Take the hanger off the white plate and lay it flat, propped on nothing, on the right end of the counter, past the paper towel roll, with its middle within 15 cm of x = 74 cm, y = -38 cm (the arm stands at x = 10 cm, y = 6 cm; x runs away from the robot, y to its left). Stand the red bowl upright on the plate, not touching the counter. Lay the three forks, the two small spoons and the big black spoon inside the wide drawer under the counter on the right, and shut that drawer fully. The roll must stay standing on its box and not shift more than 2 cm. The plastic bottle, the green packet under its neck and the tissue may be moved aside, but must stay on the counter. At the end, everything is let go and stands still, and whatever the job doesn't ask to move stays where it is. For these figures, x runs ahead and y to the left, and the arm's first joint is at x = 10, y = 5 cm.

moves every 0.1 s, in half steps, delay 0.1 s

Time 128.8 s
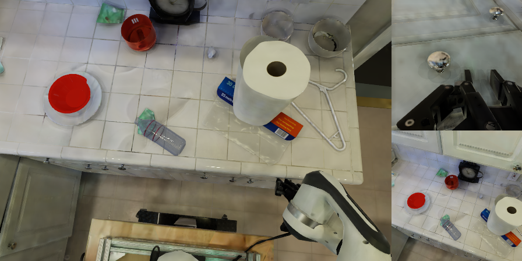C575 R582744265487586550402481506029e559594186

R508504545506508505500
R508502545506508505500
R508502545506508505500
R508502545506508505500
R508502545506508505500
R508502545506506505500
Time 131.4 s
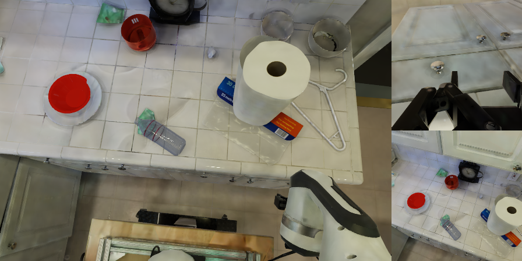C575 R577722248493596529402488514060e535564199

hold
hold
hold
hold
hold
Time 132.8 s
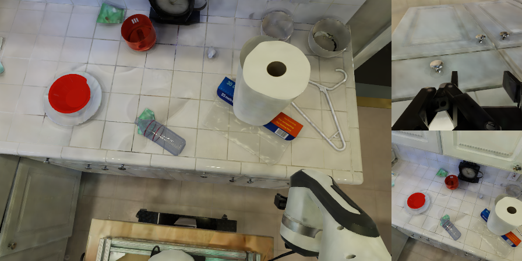C575 R577722248493596529402488513060e534564199

done
